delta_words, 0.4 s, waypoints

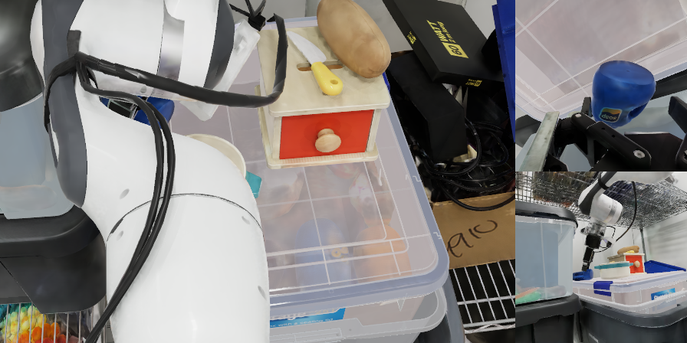R -158 714 667, -28 94 21, -41 8 -91, 88. Camera 1009, 0 79 61, 100 0 0

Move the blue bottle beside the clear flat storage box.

R left 9 down 23 away 14 tipaway 1 cw 2 tipleft 1 close 1
